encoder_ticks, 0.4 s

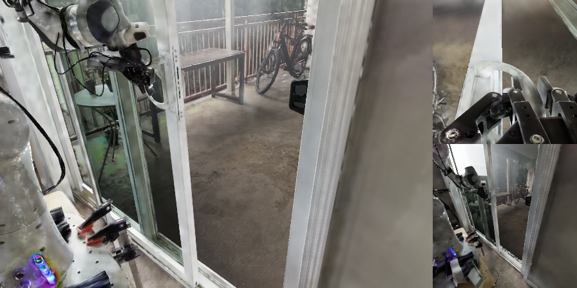R joints 9 -14 24 -149 -3 159 23, 447 269 242, 38 11 -92, -25 97 1, 27. Camera 13 -566 508, 58 67 -46, 74 -67 -3
2149,1890,2321,357,2011,3853,2307,27

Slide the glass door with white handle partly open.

2144,1990,2426,462,1898,3854,2485,0
